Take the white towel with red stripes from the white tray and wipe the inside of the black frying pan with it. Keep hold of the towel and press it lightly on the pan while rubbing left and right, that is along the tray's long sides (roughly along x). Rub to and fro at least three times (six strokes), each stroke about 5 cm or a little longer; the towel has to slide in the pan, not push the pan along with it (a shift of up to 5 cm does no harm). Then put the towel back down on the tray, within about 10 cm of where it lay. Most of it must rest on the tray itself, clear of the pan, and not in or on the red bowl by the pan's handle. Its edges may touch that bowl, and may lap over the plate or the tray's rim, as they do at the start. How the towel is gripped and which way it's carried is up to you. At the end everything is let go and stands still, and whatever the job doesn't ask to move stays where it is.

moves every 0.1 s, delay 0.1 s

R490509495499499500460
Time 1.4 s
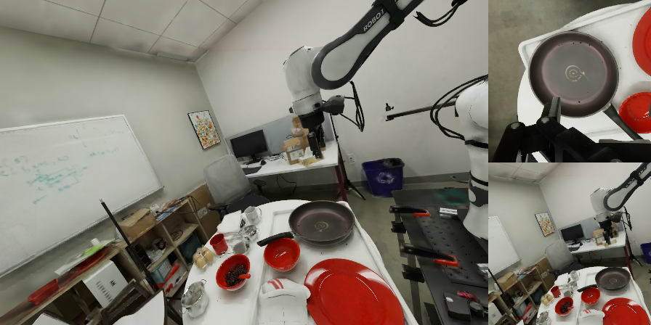C512 R559551392508599514442516420088e654460321

R481518489499498500460
R471526484498497501461
R465532481498497501472
R463534480497497502482
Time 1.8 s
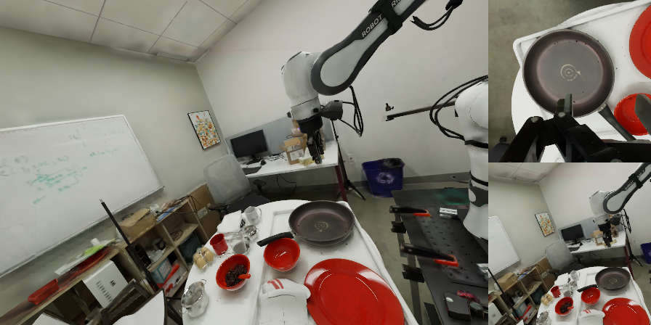C512 R555555389508599514445516418061e651460323

R471525485498498501492
R471524485497499502500
R469524485497499502500
R464526482497498502500
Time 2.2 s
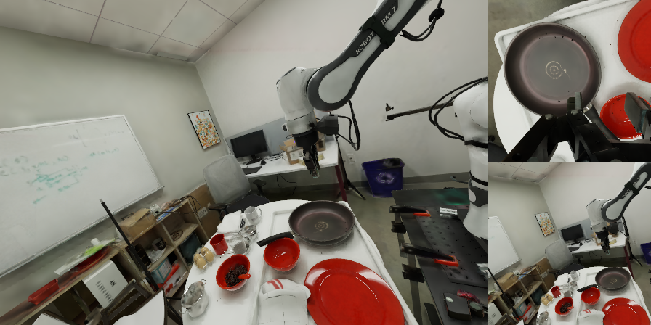C512 R547564385507599512448514416048e644458327

R471520486
R468521485497499501500
R465522485497499502500
R461525483497498502500
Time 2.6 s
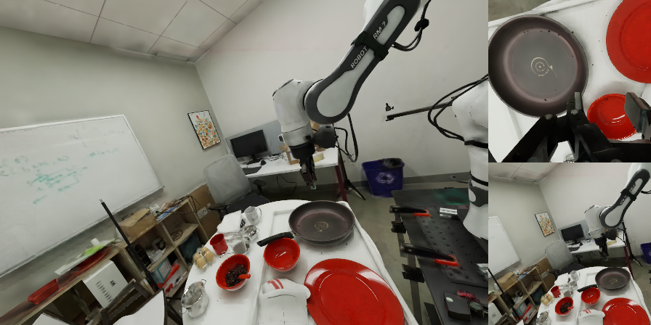C512 R540571380506599511450513414048e637458331

R468520486497499501500
R467522486497499501500
R465523486497498501500
R461526484498498502500
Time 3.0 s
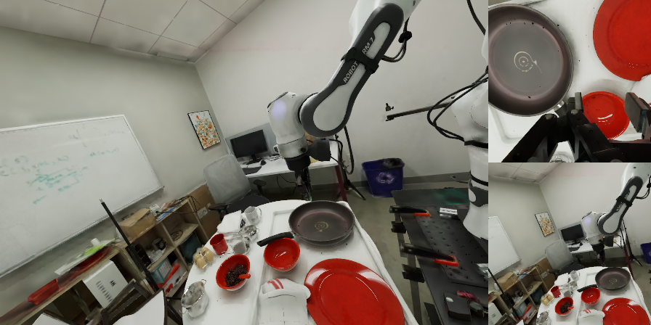C512 R532578376505599509453511413048e629458336

R468520487
R467522487498498501500
R465523488
R461527487499497501500
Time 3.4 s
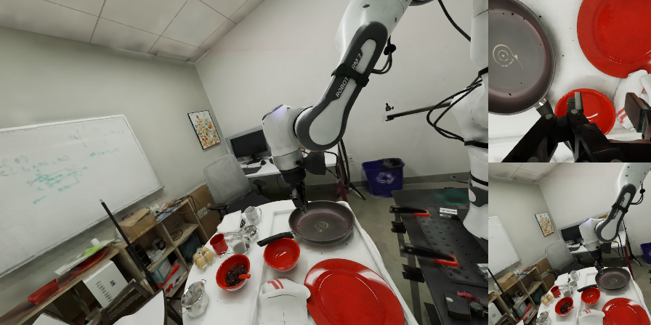C512 R524585371504600507455508411048e621459340

R468521490
R467524489499498501500
R465525489499498501500
R461527486499497501500
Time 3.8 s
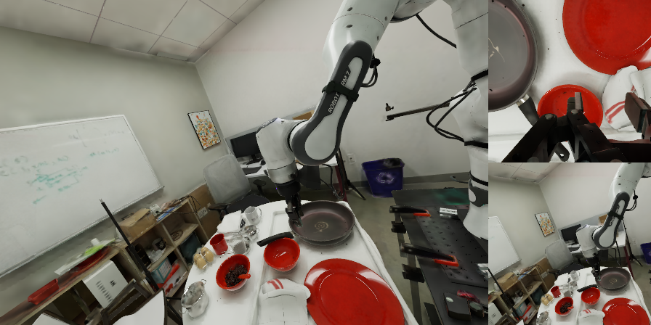C512 R516593366503600505457506410048e612462344

R468521489
R466523489499498501500
R464525488499498501500
R461528486499498501500
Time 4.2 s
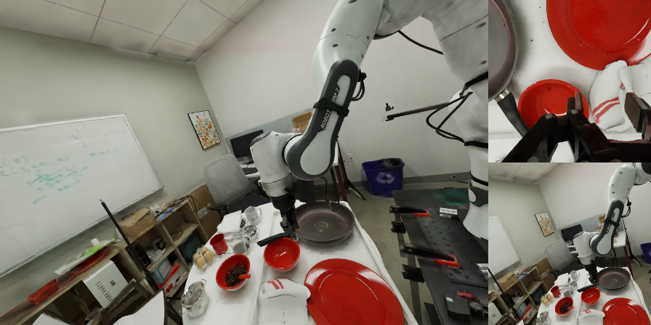C512 R508600362502600503460504408048e603466348

R468522489
R466524489500498501500
R464525489500497501500
R462526487499497502500
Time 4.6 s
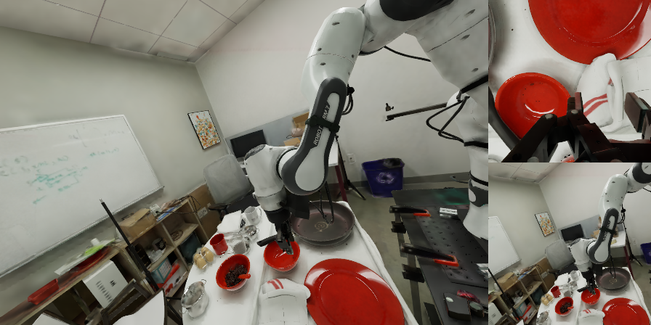C512 R501607358502600502463503407048e594471350

R467523490
R469521492
R472518494500499501500
R474515495
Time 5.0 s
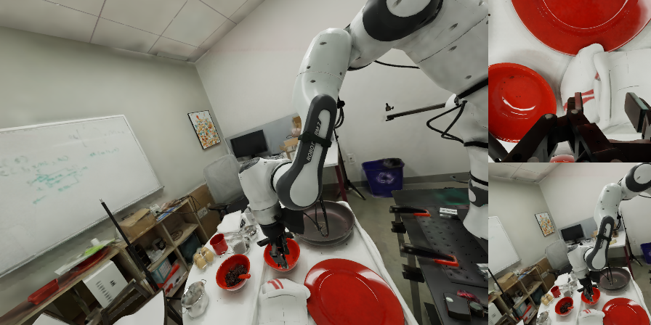C512 R493614354501600500465500406048e587477352

R476513496
R479511497501499501500
R482509499
R484508500
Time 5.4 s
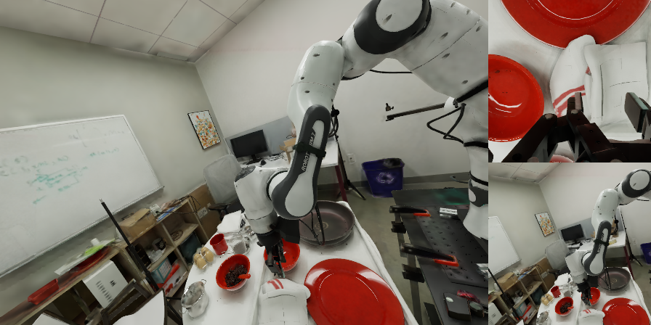C512 R489618351501600499467499406048e583481353

R485507501
R486506501
R486506501502499501500
R488504501
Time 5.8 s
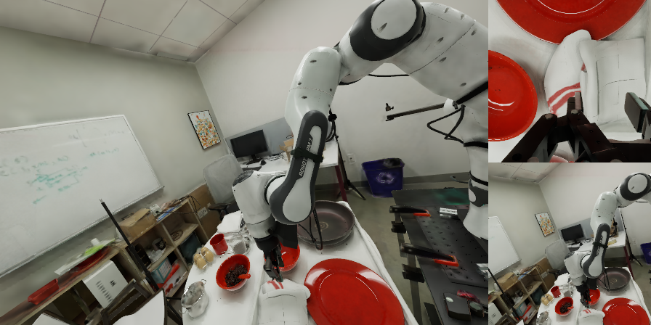C512 R486620350501600498467499405048e580484353

R490503503
R492501504
R493500504
R493500504
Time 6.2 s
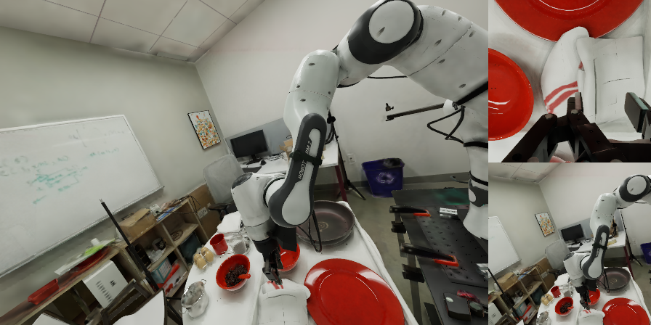C512 R485621349501600498468499405048e579485353

R494500504
R495500503
R496500502
R498500501
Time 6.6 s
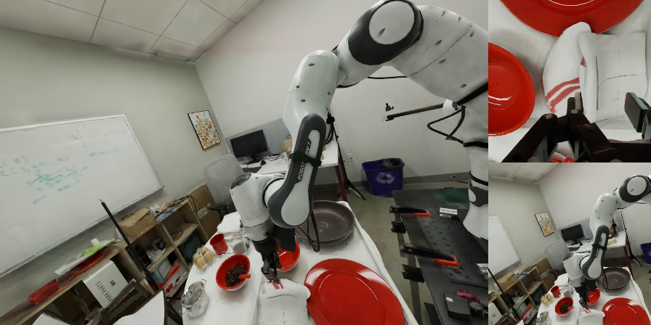C512 R484621350500600500468500405048e579485353

hold
hold
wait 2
R502515499
R504530497500498500500
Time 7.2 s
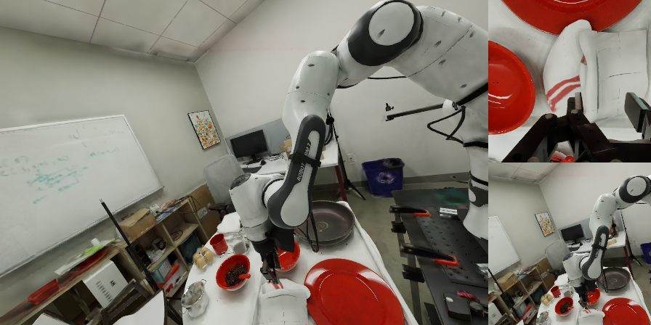C512 R484621350500600500468500405048e578486353

R504534496
R503541496
R502540497499498500500
R500537498
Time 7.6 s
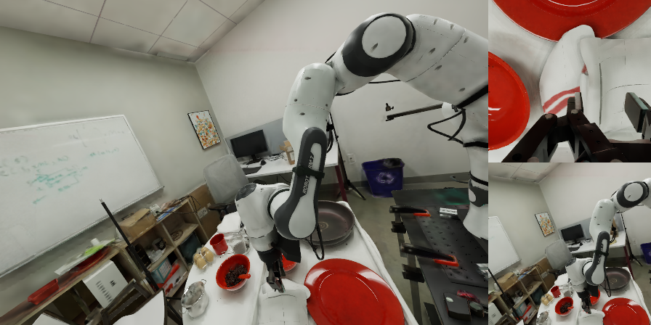C512 R485631350501600501470501405048e575490353

R498525498499498501500
R497521499
R496517499
R497516500
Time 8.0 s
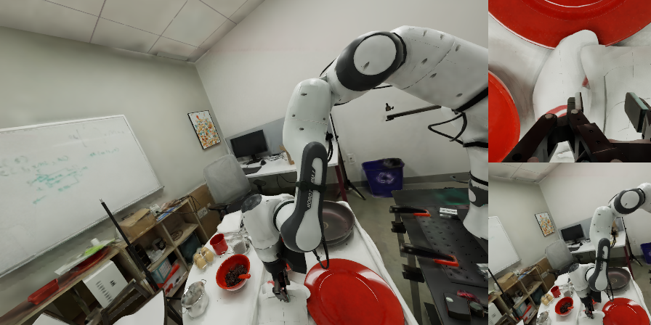C512 R486640349501600500471500404048e571495354

R497514500
R497513500
R497511499
R497511499
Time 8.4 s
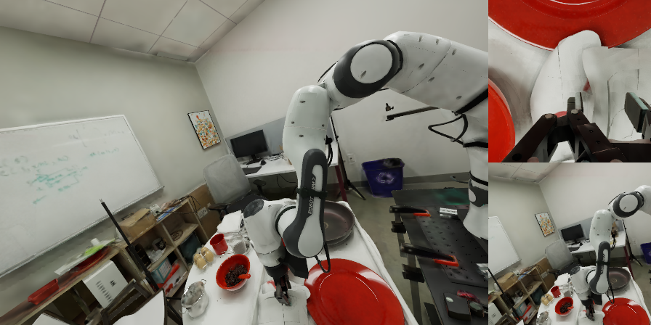C512 R486644349501600500471500404048e570498354

R498510499
R498510499
R498508499
R498506499
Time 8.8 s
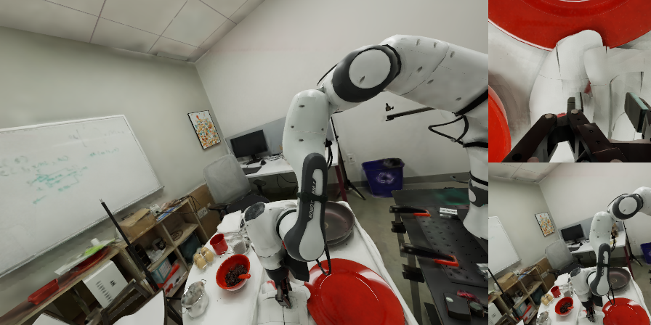C512 R486646349501600500472500404048e569500354

R498504499
R498503499
R498503499
R499503499
R499502499
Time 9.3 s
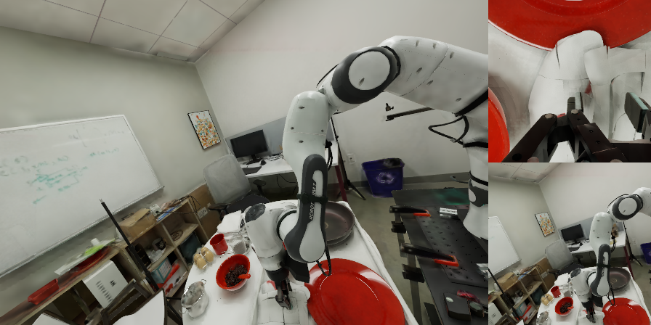C512 R486647349501600500472500404048e568500354

hold
hold
hold
hold
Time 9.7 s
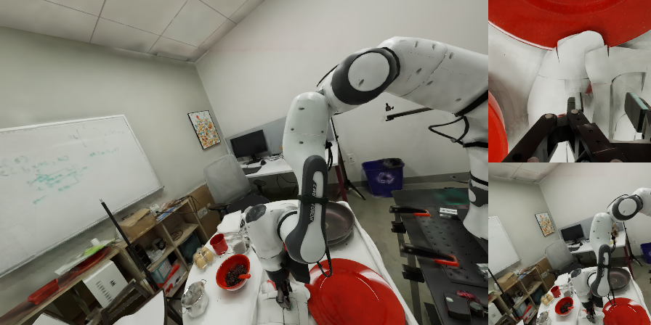C512 R486648349500600500472500404048e568501354

hold
R499499500500500500460
R499499500500500500460
R499499500500500500460
R499499501500500500464
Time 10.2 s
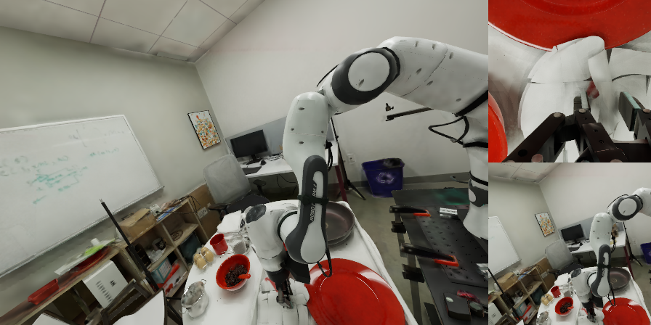C512 R486648349500600500472500404033e568501354

R499499500500500500472
R499498501500500500472
R499498501500500500472
R500498500
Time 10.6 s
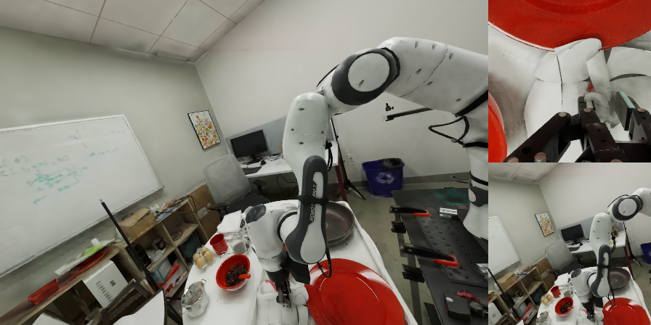C512 R485648349500600500472500404029e568501354

R500499500
R500499500
R500499500
R500491500
R500483500
R500467500
R500452500
R503433501
R507421501
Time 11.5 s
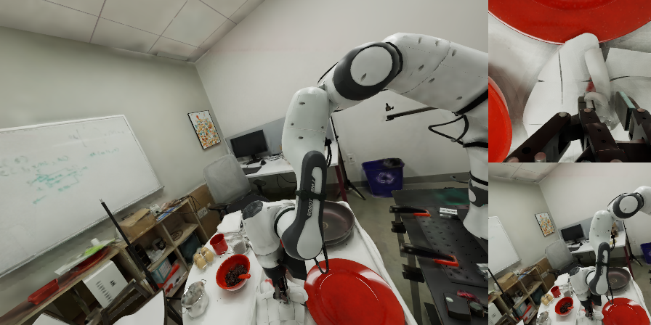C512 R483642349499600501472501404029e570497354

R521419509
R536422516499499497490
R549441523498499496490
R556458527498499496490
